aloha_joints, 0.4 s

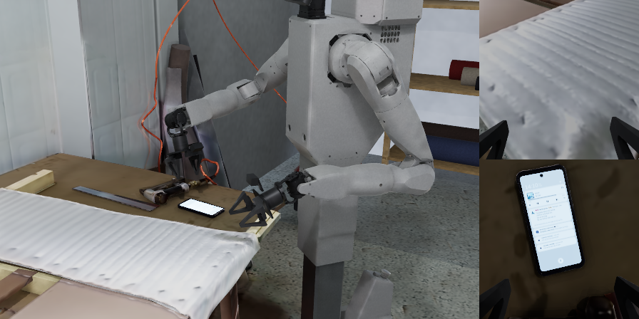R joints -18 -53 35 104 14 -5 81, 467 -235 127, -9 39 -92, 92 39 7, 89. L joints -32 4 2 -126 4 27 0, 442 238 157, 92 -1 -38, -2 -100 -2, 89. Camera 983 1692 910, -33 -88 -34, -94 35 0
[-0.557, 0.073, 0.034, -2.204, 0.063, 0.469, -0.008, 0.99, -0.317, -0.929, 0.603, 1.815, 0.239, -0.084, 1.413, 0.99]

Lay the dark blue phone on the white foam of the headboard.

[-0.560, 0.072, 0.032, -2.201, 0.061, 0.463, -0.009, 0.99, -0.469, -0.892, 0.777, 1.757, 0.286, 0.040, 1.523, 0.99]
